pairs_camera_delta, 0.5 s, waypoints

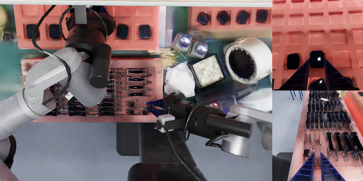R 42 52 691, -81 -14 57, 1 -97 -23, 16. L -115 -240 595, 1 -80 61, 100 1 0, 34. Camera 788, 0 22 -97

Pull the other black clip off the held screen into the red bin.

R: position x=-1 y=+2 z=+0 rotation rx=-0.1 ry=+0.0 rz=+0.0 grip=+5 | L: position x=+0 y=+0 z=+0 rotation rx=+0.1 ry=+0.1 rz=+0.0 grip=-14
